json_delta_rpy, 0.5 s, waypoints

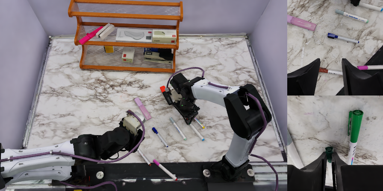R 238 -167 15, 0 0 -100, 55 -83 0, 11. L 129 57 141, 59 -64 -48, -69 -71 10, 40. Camera -159 46 962, 49 -1 -87, -2 -100 0

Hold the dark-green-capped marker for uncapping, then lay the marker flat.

{"right": {"position": {"x": -2.3, "y": 15.6, "z": 66.3}, "rotation": {"roll": 10.2, "pitch": -6.8, "yaw": -12.0}, "grip": 0.00}, "left": {"position": {"x": 0.2, "y": 0.1, "z": 0.2}}}
